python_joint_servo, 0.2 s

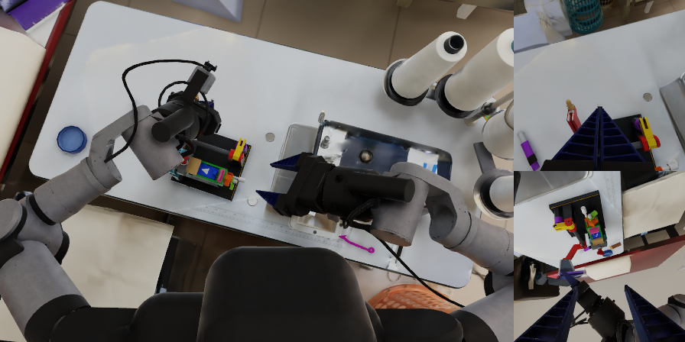R joints -27 -62 28 -141 -70 55 97, 289 -23 285, 22 68 -70, -87 45 17, 63. L joints -45 51 -44 -108 42 62 60, 481 106 186, 55 -32 -78, -52 -86 -2, 5. Camera 145 -1 1159, 18 0 -98, 0 -100 0
right.servo_j([-0.469, -1.085, 0.483, -2.456, -1.214, 0.954, 1.692])
right.gripper.move(0.063)
left.servo_j([-0.792, 0.882, -0.763, -1.879, 0.727, 1.077, 1.056])
left.gripper.move(0.005)

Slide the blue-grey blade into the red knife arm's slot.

left.servo_j([-0.908, 0.837, -0.765, -1.740, 0.857, 1.185, 1.097])
left.gripper.move(0.000)
